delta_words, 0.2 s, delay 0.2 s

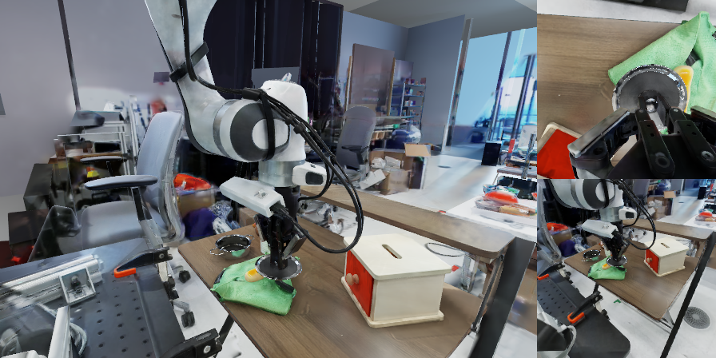R 21 299 504, -2 100 1, -65 -2 76, 17. Camera 387, 0 24 97, 100 0 0

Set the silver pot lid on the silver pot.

R left 33 up 6 away 50 tipnear 1 cw 1 tipright 1 close 17
